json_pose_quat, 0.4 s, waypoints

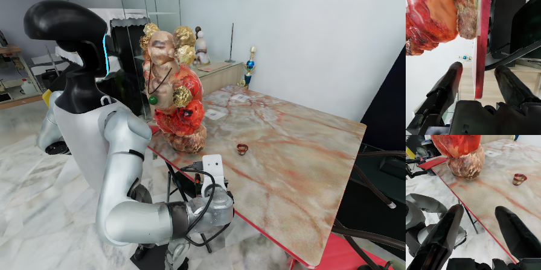R 131 -263 432, 67 62 -40, 67 -74 -1, 51. L 180 203 324, 88 -48 -2, -2 1 -100, 50. Camera -192 -468 854, 67 46 -58, 57 -82 0
{"right": {"position": [0.131, -0.263, 0.432], "rotation": [0.201, -0.783, -0.299, -0.507], "gripper": 0.051}, "left": {"position": [0.180, 0.203, 0.324], "rotation": [0.357, -0.367, 0.612, -0.602], "gripper": 0.050}}

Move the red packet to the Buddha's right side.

{"right": {"position": [0.131, -0.262, 0.432], "rotation": [0.197, -0.785, -0.295, -0.508], "gripper": 0.050}, "left": {"position": [0.184, 0.198, 0.326], "rotation": [0.358, -0.363, 0.607, -0.609]}}
